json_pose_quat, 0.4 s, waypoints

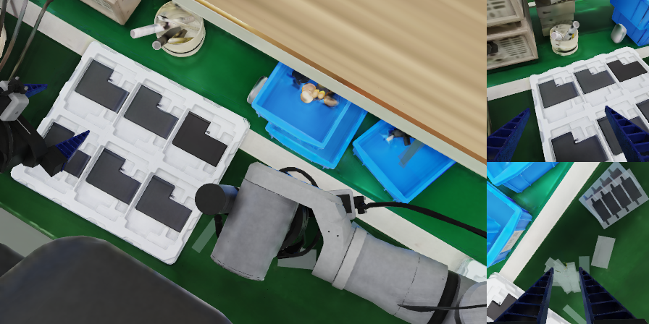R 290 -81 85, 24 -16 -96, -78 -62 -9, 37. L 248 313 104, 78 -23 -58, -28 -96 0, 103. Camera 177 -64 1038, 15 9 -98, 51 -86 0
{"right": {"position": [0.290, -0.081, 0.085], "rotation": [0.020, 0.888, -0.437, 0.145], "gripper": 0.037}, "left": {"position": [0.248, 0.313, 0.104], "rotation": [0.066, 0.880, -0.123, 0.455], "gripper": 0.103}}

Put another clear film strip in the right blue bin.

{"right": {"position": [0.249, -0.044, 0.065], "rotation": [0.022, 0.873, -0.486, 0.034]}}
